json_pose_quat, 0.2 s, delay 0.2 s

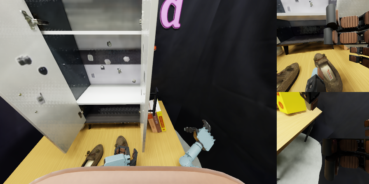R 473 -437 121, 66 24 -71, -25 96 10, 145, tips -79 -43 124, -125 -204 92, -101 -217 86, -14 -82 62, 5 -92 53. L 269 97 164, 80 32 -50, 42 -90 9, 101, tips -77 61 116, -99 174 111, -75 187 108, -12 82 61, 8 92 53. Base. Camera 53 -1 755, 83 0 -56, 0 -100 0
{"right": {"position": [0.473, -0.437, 0.121], "rotation": [0.367, -0.098, 0.920, 0.093], "gripper": 0.145, "thumb": [-0.079, -0.043, 0.124], "index": [-0.125, -0.204, 0.092], "middle": [-0.101, -0.217, 0.086], "ring": [-0.014, -0.082, 0.062], "little": [0.005, -0.092, 0.053]}, "left": {"position": [0.269, 0.097, 0.164], "rotation": [0.069, -0.841, -0.211, -0.494], "gripper": 0.101, "thumb": [-0.077, 0.061, 0.116], "index": [-0.099, 0.174, 0.111], "middle": [-0.075, 0.187, 0.108], "ring": [-0.012, 0.082, 0.061], "little": [0.008, 0.092, 0.053]}, "base": [0.000, 0.000, 0.000]}

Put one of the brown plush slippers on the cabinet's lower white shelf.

{"right": {"position": [0.472, -0.437, 0.121], "rotation": [0.367, -0.097, 0.920, 0.094]}, "left": {"position": [0.268, 0.104, 0.146], "rotation": [0.075, -0.880, -0.237, -0.404], "gripper": 0.104, "middle": [-0.074, 0.187, 0.108]}}
